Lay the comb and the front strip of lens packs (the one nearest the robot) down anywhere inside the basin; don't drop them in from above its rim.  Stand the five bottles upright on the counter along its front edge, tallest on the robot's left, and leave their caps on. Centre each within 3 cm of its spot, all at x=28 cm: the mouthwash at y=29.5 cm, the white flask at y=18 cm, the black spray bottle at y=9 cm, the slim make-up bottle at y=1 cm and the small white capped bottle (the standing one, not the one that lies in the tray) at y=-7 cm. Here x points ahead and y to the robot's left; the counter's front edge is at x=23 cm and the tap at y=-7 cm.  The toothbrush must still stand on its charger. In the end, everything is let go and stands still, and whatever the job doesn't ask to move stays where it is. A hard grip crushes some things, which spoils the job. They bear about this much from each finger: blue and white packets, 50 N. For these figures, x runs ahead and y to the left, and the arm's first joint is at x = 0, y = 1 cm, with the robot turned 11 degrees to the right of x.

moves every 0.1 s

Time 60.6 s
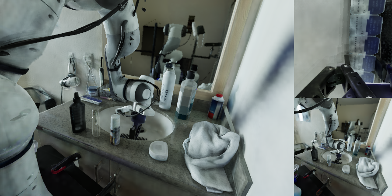C521 R492626399487595472522530593044e462471353

R498498499
R499498499
R499498500
hold
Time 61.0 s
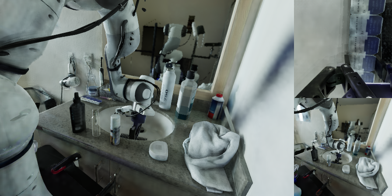C521 R492626399487595472522531593044e462471353

hold
hold
hold
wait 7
R500498499500500500515
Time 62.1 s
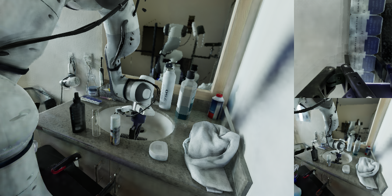C521 R492625399486595472522531593044e462471353

R500498499500500500515
R500488499500500500515
R500478499500500500510
R499458499
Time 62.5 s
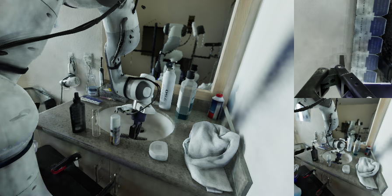C521 R492622399486595471522531592059e461469351

R499442499
R498424499501498499500
R497413498502497499500
R498408501505489499500
